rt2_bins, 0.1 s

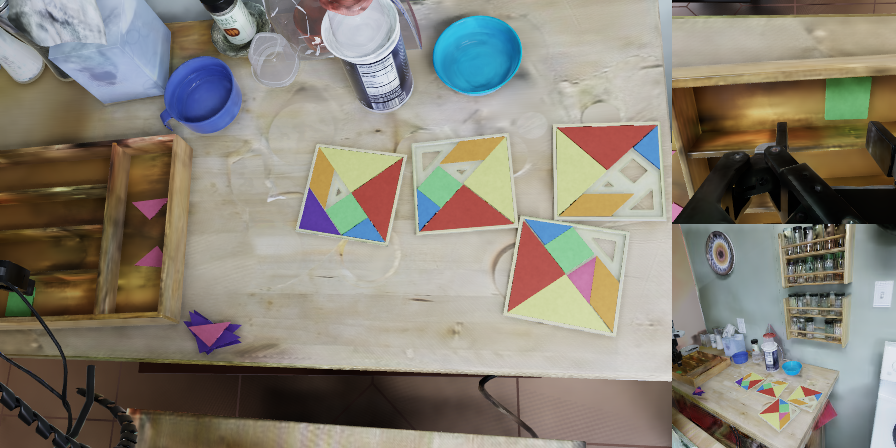R 292 440 81, 0 0 -100, -1 100 0, 60. Camera 144 -205 856, 28 24 -93, 7 -97 -23

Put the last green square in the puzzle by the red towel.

0 127 130 128 128 128 130 80
